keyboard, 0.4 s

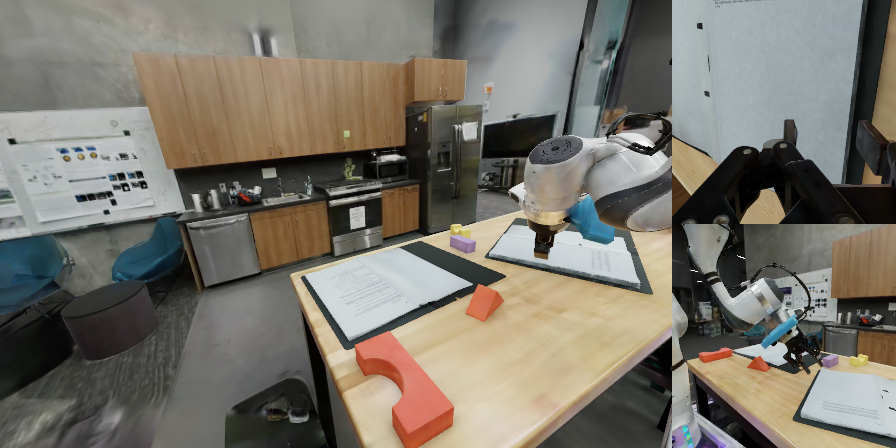R 541 304 577, 44 79 42, -56 61 -56, 45. Camera 369, -3 30 95, 100 10 0

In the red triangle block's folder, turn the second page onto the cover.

> d2 f18 w2 x1
